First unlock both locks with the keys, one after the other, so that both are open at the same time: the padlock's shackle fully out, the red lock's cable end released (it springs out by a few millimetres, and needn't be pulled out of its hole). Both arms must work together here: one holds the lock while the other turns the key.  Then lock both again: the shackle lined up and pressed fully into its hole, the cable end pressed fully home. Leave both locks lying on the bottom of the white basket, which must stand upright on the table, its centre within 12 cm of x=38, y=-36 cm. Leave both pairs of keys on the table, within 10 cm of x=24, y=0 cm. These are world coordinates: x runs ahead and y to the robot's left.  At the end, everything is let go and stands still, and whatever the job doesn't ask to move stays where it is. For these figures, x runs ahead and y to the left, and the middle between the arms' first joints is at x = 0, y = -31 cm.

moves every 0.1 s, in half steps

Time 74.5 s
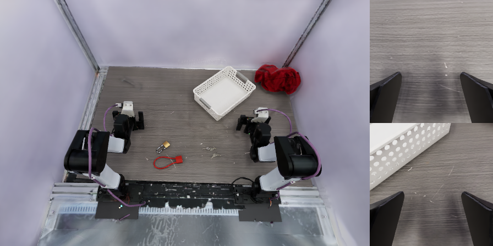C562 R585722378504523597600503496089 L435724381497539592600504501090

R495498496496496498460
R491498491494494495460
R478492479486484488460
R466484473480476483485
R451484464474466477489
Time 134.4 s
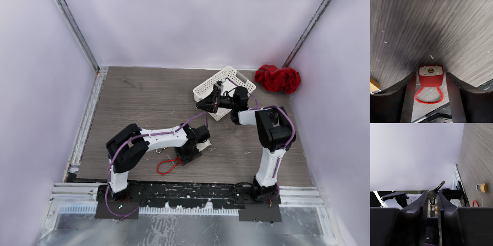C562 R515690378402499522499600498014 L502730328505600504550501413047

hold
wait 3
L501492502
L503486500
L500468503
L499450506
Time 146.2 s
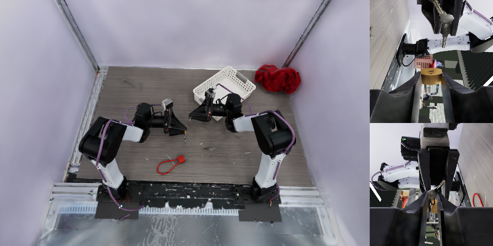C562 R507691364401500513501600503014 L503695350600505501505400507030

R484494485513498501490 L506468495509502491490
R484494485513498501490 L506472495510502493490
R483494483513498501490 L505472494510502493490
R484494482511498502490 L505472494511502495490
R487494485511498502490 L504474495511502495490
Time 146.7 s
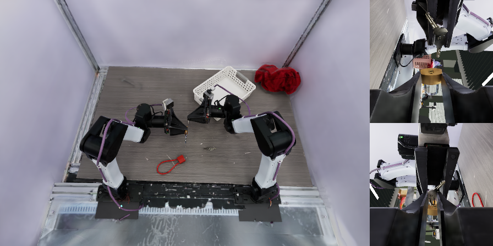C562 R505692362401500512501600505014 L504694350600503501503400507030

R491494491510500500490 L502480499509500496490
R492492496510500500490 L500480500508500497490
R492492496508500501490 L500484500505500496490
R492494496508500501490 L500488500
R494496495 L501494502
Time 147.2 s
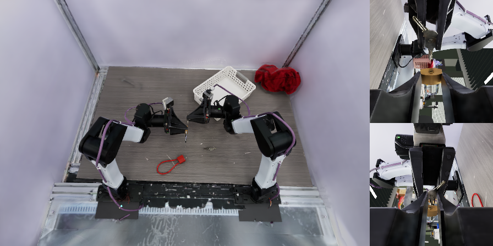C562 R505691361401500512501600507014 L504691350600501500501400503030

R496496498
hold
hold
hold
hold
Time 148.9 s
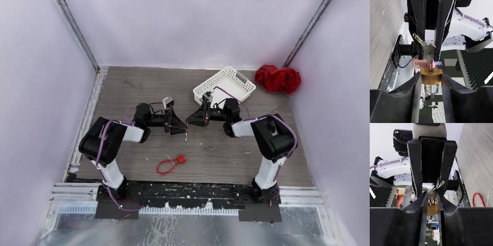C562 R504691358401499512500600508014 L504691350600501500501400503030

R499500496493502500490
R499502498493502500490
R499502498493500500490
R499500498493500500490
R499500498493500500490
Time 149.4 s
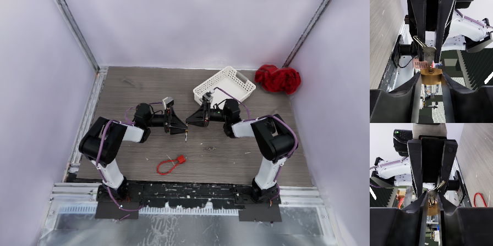C562 R504691357401499513500600507014 L504691350600501500501400503030

hold
hold
hold
hold
hold
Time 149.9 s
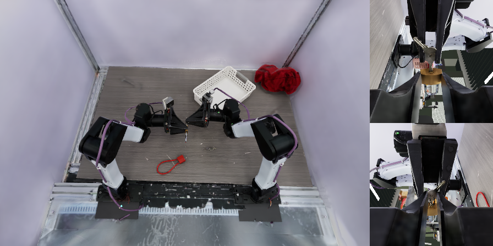C562 R503691357401500513500600504014 L504691350600501500501400503030

R500502497
hold
R500500497
R500498497
R499496496
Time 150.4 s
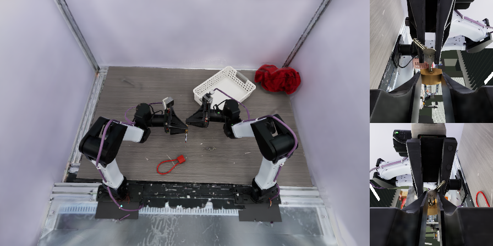C562 R504691357401500513500600504014 L504691350600501500501400503030

R501498494
R501498494
R499498496
hold
hold
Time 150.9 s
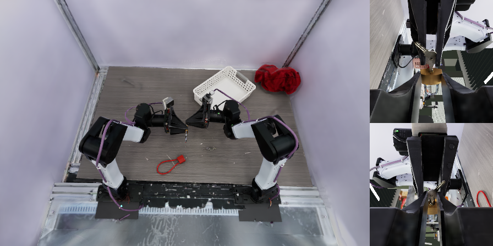C562 R503691356401500513500600504014 L504691350600501500501400503030

hold
R502500499
hold
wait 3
R500500497
R500500493
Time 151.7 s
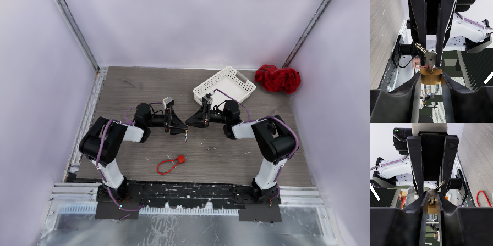C562 R503691356401500513500600504014 L504691350600501500501400503030

R499500488
R498500484
R498500484
R498500484
R498500487
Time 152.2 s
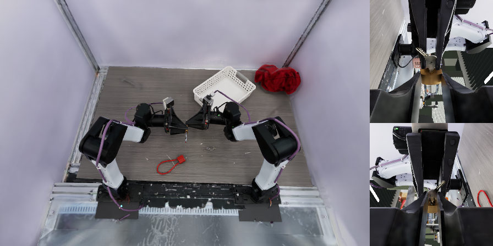C562 R503691354401500515500600504014 L504691350600501500501400503030

R499500488
R499500491
R500500493
R499500496
R499500496
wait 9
R501500494
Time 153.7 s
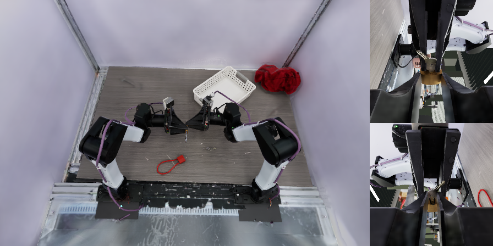C562 R503691353401500514500600504014 L504691350600501500501400504030

R500500493
R501500494502500496490
R500500497501500492490
R500502497498500484490
R500502500496500478490
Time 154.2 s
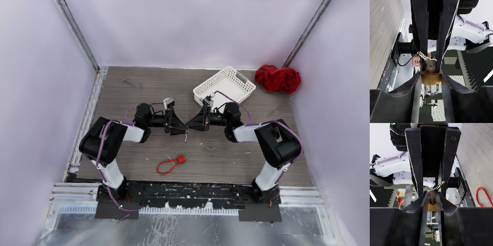C562 R503691352401502514503600505014 L504691349600501498501400504030

R498504501497500472490
R498504504495498469490 L498500504
R498504504495498466490 L498500504
R498504504494500465490 L498500504
R498504504493500460490 L498500504
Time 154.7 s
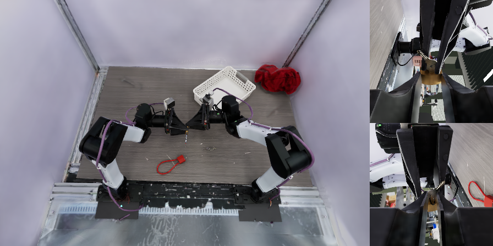C562 R504691352403520513521598504014 L504691349600501498501400504030

R500504503494502458490 L498500504
R501506502494500455490
R503506500495502452490
R506506498494500448490
R505506496492502444490
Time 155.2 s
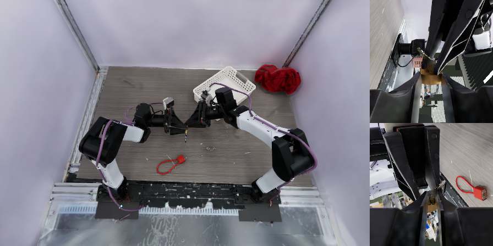C562 R503692352411544513545589503014 L504691349600501499501400504030

R506506495492500441490 L502500496
R506508495490500443490
R506510495489500444490
R508508494487502445490
R508508494487502445490
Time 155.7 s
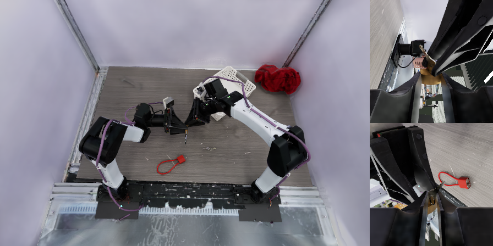C562 R504692353428569513569572502014 L504690350600501500501400503030

R508508494489502444490
R508508494489502458490
R508508494490502473490
R507506493492502486490
R506506491491502491490
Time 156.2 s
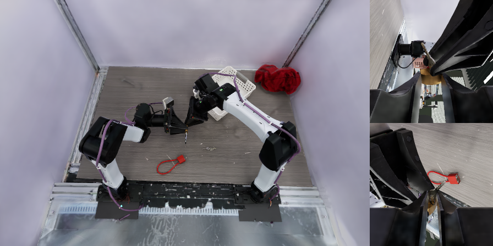C562 R504693353445582512583556501014 L504691350600501500501400504030

R506504491492502499490
R504504492491502509490
R504504492492500523490
R503504490494500539490
R501498492496500550490 L500496500
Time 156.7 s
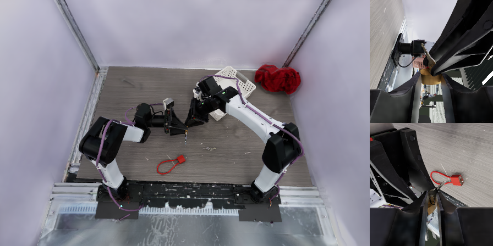C562 R504694352436576512577564501014 L504692349600502500502400506030

R501494494499500553490 L500492500506500498490
R500492497499498553490 L498492501506500498490
R499492498498498556490 L500492500506500498490
R497492500498496556490 L500492500506500498490
R497492500498496556490 L500492500
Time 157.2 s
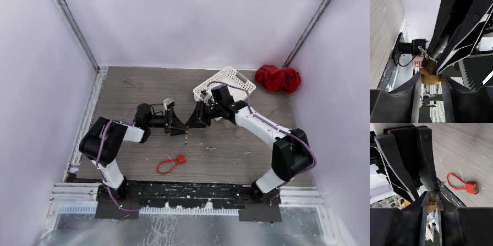C562 R504693352416552514553585501014 L504692349600502499502400505030

R497490500500496552490 L500492500
R498490501502498550490 L500492500
R498490501503498548490 L500492500
R498490501503498545490 L500492500
R498490501502498540490 L500492500
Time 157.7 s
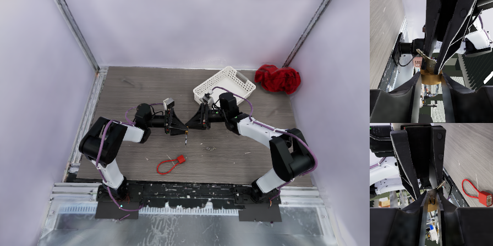C562 R504692352405527515528596503014 L504691349600502499502400504030

R498492501501496539490 L500494500
R498496501500496537490
R500498503500498534490
R500498500500498534490
R502498499501498532490
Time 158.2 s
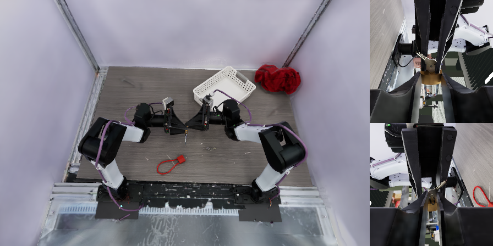C562 R503691352401508514509599505014 L504691349600502500502400503030

R502498499500498524490
R502498499499500516490
R504500502499500508490
R504502505
R503506515 L501506502
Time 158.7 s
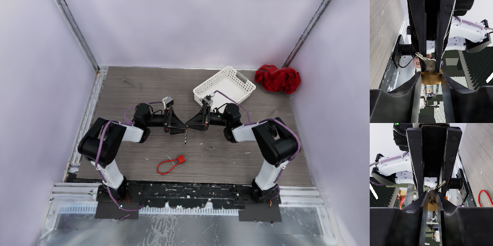C562 R503690352401498513499600506014 L504690349600501500501400501030

R505508524 L501508502
R505508534 L501508502
R506506542 L501508502
R506506545 L502506499
R507506547497506500490 L500506497
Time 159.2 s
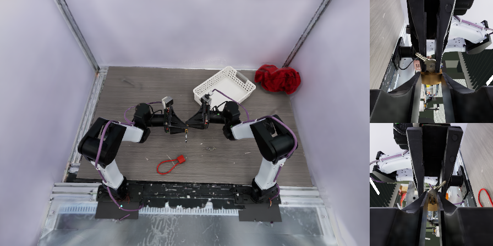C562 R503690353400497509498600506014 L504690350600501502501400502030

R505506548497508500490 L501506494496504501490
R506506552497510500490 L501506494496506501490
R508506551497512500490 L500506493498506501490
R506504552497514500490 L499504491498506501490
R506502552497516500490 L499502488498506501490
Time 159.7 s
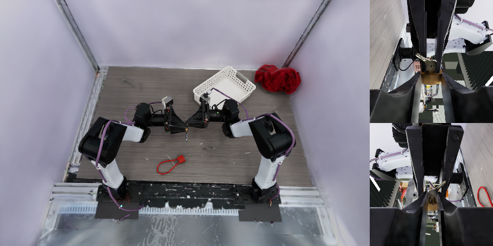C562 R503690354400497505498600505014 L504691351600501503501400503030

R506502552497518500490 L499502488498506501490
R506502552497518500490 L497502490500506500490
R506500552500518500490 L497500490
R506500552500520500490 L497500490
R507500554500520500490 L499500491
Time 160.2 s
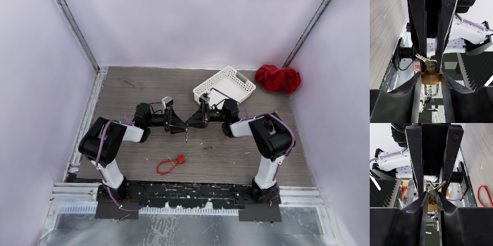C562 R503691354400498504498600505014 L504691351600502503502400504030

R507500554500520500490 L499500491
R508500551500520500490 L500500490
R510500547500520500490 L501502487500506500490
R511502542500520500490 L501502484500508500490
R509502540500520500490 L501502484500508500490
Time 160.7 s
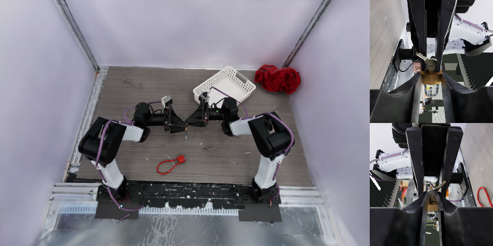C562 R503690356400498504498600505014 L504691352600501505501400503030

R508502539500518500490 L503502483500508500490
R510502537500518500490 L501502484500508500490
R504504512498508501490
R491510477497494500490 L499502523500486500490
R487510465496486498490 L500502530500482500490
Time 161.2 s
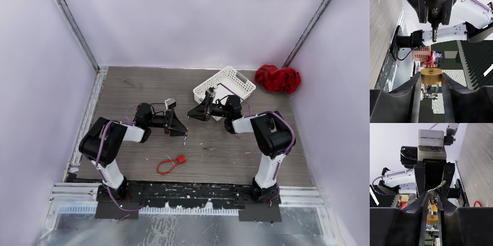C562 R505690365402497519498600506014 L504690346600501492501400503030

R489508464497486500490 L501502529500482500490
R493508470497488500490 L500502524500484500490
R499508478497490500490 L500502520500486500490
R503506483497492500490 L501502514500490500490
R502504489 L499502508
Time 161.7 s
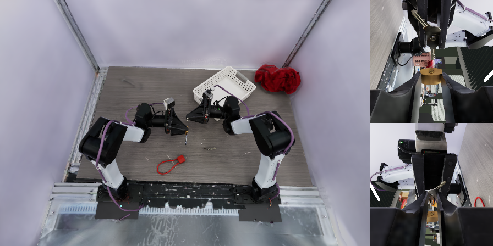C562 R504690362401498514498600505014 L505691349600502499502400504030

R501502494 L498500504
hold
hold
hold
hold
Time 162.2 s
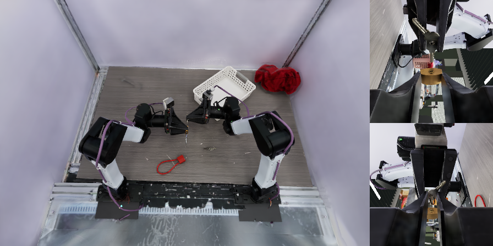C562 R504691361401498513498600505014 L504691349600502500502400504030

L494498499
L491500501500498500490
L478500506500494500490
L467498509500490500490
L448496520502484499490
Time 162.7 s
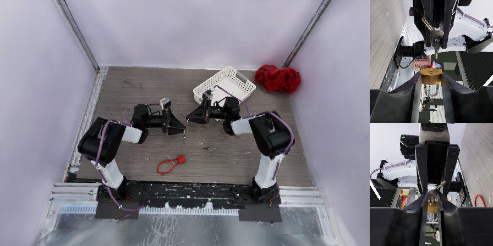C562 R504691361401498513498600505014 L502692351600502504502400505030

L437488529504480499490
L428482537506478498490
L427480543508480497490
L440482534506486498490
R493500500502502496490 L444488536504488499490
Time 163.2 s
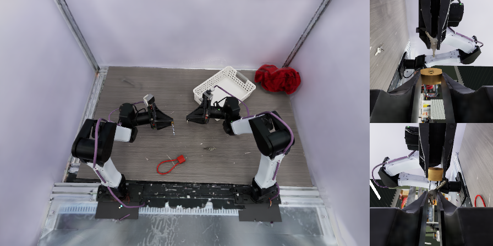C562 R504691361401498513498600505014 L486693361597502523501400505030

R486502501504502495490 L447492539504488499490
R482502499504500492490 L445492547503488500490
R464502499511500485490 L444494558503486500490
R453500500516500478490 L444492566504486499490
R443496500521502475490 L443494568503486500490
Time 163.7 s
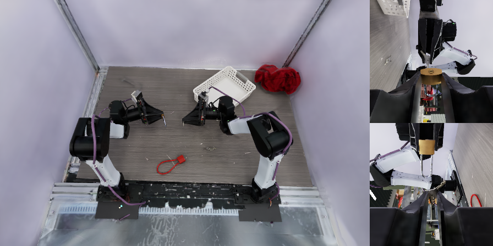C562 R498694360401505510506600505014 L474693370593502536500400505030

R439496498524502472490 L442494567503486500490
R439502498526502468490 L441492568503486500490
R438506500525502467490 L443492568503486500490
R441512501527502466490 L442496570500486500490
R444516498526502464490 L442498570500486500490
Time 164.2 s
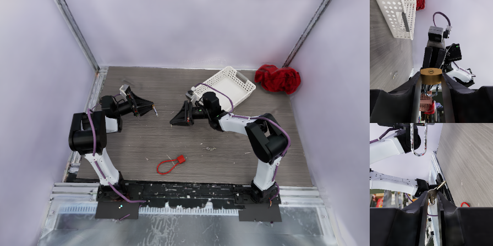C562 R485697358403521510522596517014 L462694383588501548500400503030

R447522499526502464490 L440498571499484498490
R446528500525502462490 L440496574497484500490
R446536500523502461490 L438496575497482500490
R447544502522502459490 L439494576497482500490
R446550500523500456490 L438496577497480500490
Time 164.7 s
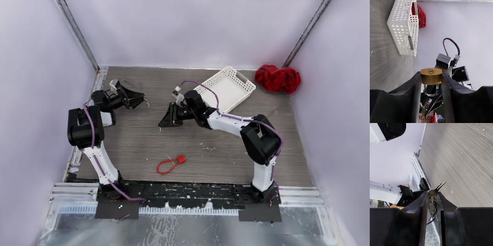C562 R472701356408538512539587530014 L450694395582501557500400502030

R443550500524500455490 L436500579496478498490
R452542503522500462490 L447498566496482498490
R450544499522500459490 L452496560496484498490
R447546499524502455490 L458494555496486498490
R458536503522502462490 L469492545497488500490
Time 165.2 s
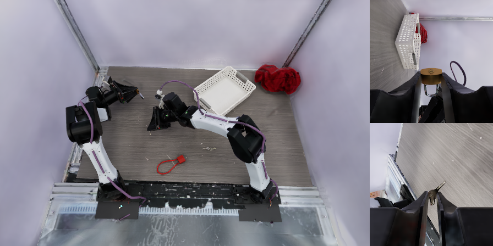C562 R459708355418555516556572541014 L440696405575501566499400502030

R456540497523500461490 L474494536497490500490
R459546498524500455490 L481494529496492498490
R466538508522502462490 L486492525
R467546502521500460490 L490492520
R478550496519500459490 L492490516
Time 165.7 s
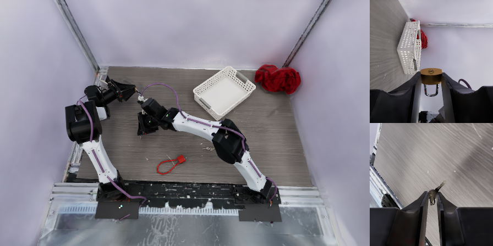C562 R447716353429567522567555549014 L438696408573501569499400503030

R481544504519500464490 L495490514
R490544503516500468490 L495490514
R503542500513500473490 L495490514
R505532506512500479490 L497490512
R506520508509500486490 L498494507
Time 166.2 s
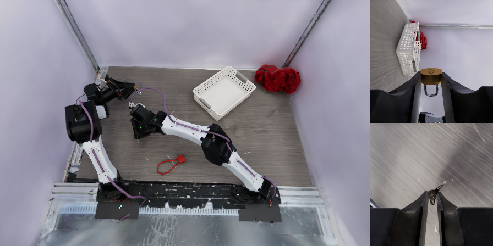C562 R443724352439575526574542553014 L437695410572501569499400502030

R507512507507500490490
R506508505507500493490
R504508505506500495490
R504512505505500496490
R502514503505498496490
